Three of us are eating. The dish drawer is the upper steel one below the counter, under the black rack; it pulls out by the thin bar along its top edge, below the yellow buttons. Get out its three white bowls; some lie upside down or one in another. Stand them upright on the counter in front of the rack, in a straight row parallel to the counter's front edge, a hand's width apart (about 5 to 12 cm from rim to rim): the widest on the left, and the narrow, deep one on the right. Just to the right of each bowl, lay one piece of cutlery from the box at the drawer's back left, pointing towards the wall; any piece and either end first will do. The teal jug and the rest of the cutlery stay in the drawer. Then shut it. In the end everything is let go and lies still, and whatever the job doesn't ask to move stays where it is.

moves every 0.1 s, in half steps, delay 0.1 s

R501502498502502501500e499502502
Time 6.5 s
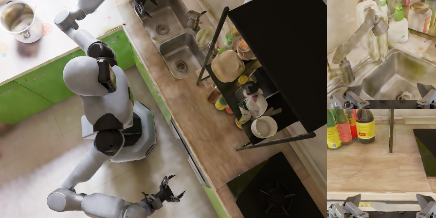C577 R520815226572558538547500412090e379787217 L489812477575558467460500408090e366788442

R504510495511504499500e499510504
R507520491521508498500e499524510
R511534484532514498500e498536516
R516546482540520499500e500544521
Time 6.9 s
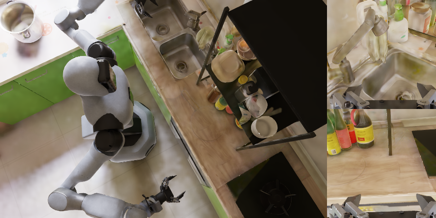C577 R521818225575552542543511410090e379791218 L489812477575558467460500408090e366788442

R516562480546522498500e501552525
R519578485552524498500e505560528
R522596489558528500500e510568532
R525612501562528503500e515572535
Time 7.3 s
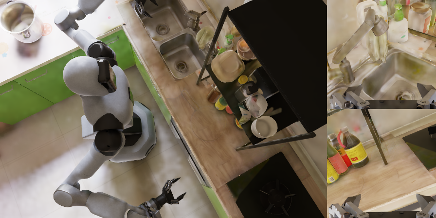C577 R525834222583534544527544415090e380803224 L489812477575558467460500408090e366788442

R527626514563526505500e523574536
R529638531564526510500e529574537
R528650549563524513500e532572540
R530654573558520514500e538570542
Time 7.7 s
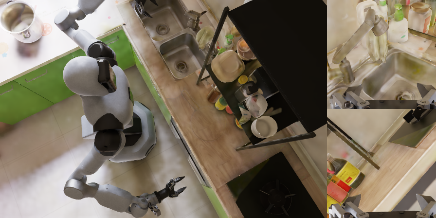C577 R531861227590519539509580440090e385817232 L489812477575558467460500408090e366788442

R529652589554518515500e541566540
R525644605551514518500e543560541
R520634614544510521500e541554539
R518616615538506519500e540546534
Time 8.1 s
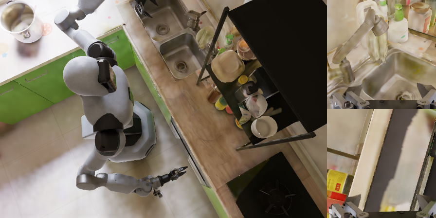C577 R536891247592517535493596473090e393829240 L489812477575558467460500408090e366788442

R513598610531502517500e538538529
R509578594523502515500e533530524
R507554572518502511500e524522517
R502532544511500505500e516514511
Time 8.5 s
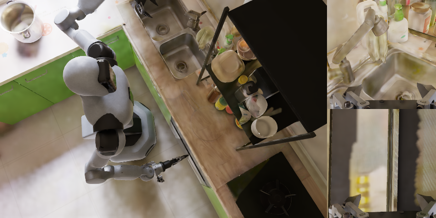C577 R538908267591520536482598491090e398836244 L489812477575558467460500408090e366788442

R501512517e507506504
R501504502
hold
hold
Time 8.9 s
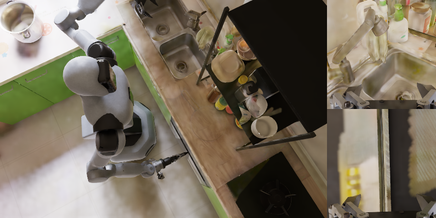C577 R538910269591520537482598493090e400837245 L489812477575558467460500408090e366788442

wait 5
R503500503500500500480
R507500506500500500480
R509502507499500502467
R509504507499500502477
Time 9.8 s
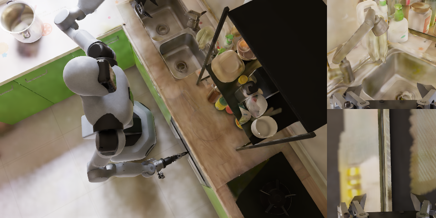C577 R539910270591520537481598493065e401837246 L489812477575558467460500408090e366788442

R509500507500500500467
R509500507500500500477e511500489
R513504506500500500477e516502488
R516506509498498499487
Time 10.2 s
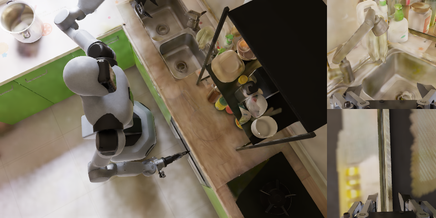C577 R541910271591520537481598493029e402838245 L489812477575558467460500408090e366788442

R515504506498498499493
R512504503
R510504503
R509504505
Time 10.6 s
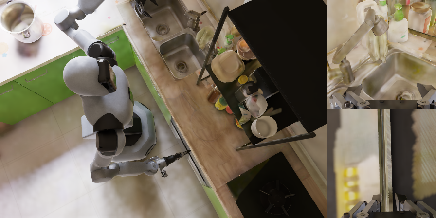C577 R544910272591520537482598493022e405839245 L489812477575558467460500408090e366788442

R509504505
R509504505
R507504504
R501502502500500500478
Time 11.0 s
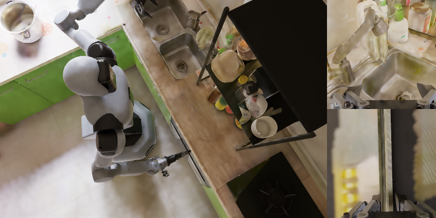C577 R546911273591520537482598493022e406840245 L489812477575558467460500408090e366788442

R499500502500500500478e503496490
R499500502500500500488e501496490
R499500502499498502488
R499500502499500502488
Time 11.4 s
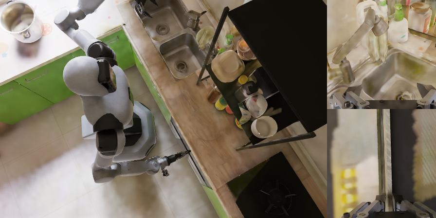C577 R546911273591520537482598493013e407840245 L489812477575558467460500408090e366788442

hold
hold
hold
hold
R473500486
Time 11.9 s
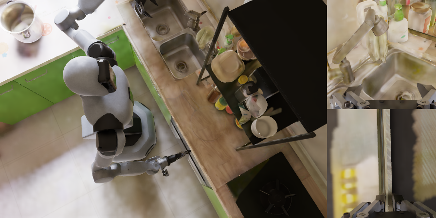C577 R546911273591520537481598493013e405839244 L489812477575558467460500408090e366788442

R445500472
R433500467
R433500467
R434500467
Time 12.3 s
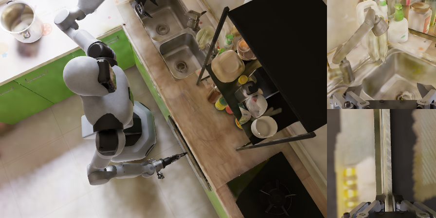C577 R535911267591520536481598493013e400835242 L489812477575558467460500408090e366788442

R434500469
R434500467
R433500467
R434500467
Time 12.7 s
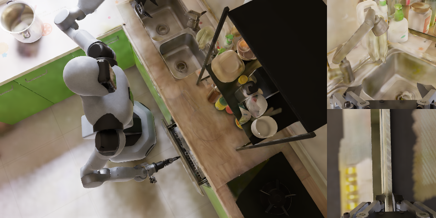C577 R522911261591520536481598493013e393829239 L489812477575558467460500408090e366788442

R434500467
R434500467
R434500467
R434500467
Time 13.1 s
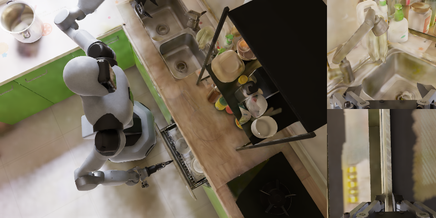C577 R509911254591520536481598493013e387823236 L489812477575558467460500408090e366788442

R433500467
R434500467
R433500467
R434500467
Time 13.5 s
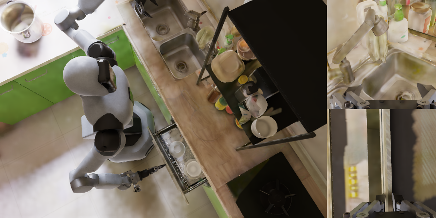C577 R498911249591520536481598493013e384819235 L489812477575558467460500408090e366788442

R438500468
R460500480
R467500485
R469500485
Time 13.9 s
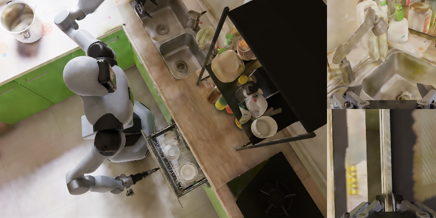C577 R488911244591520536481598493013e381815233 L489812477575558467460500408090e366788442

R466500482
R469500485
R476500489
R480500490
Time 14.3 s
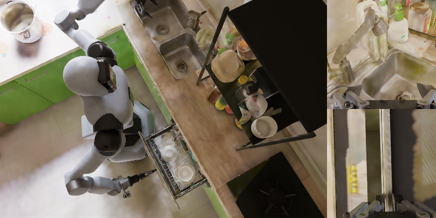C577 R483911241591520536481598493013e381814233 L489812477575558467460500408090e366788442

R482500491
R483500493
R485500494
R485500494
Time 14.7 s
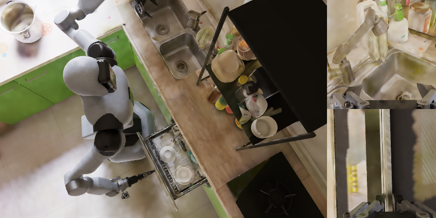C577 R481911240591520536481598493013e380814232 L489812477575558467460500408090e366788442

R485500494
R487500494
R491500495
R492500498
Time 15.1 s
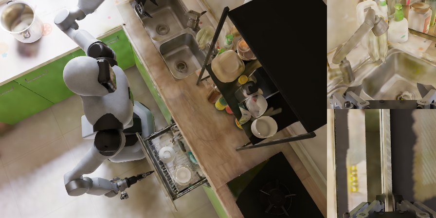C577 R480911239591520536481598493013e380813232 L489812477575558467460500408090e366788442

R492500498
R494500498
R494500498
hold
hold
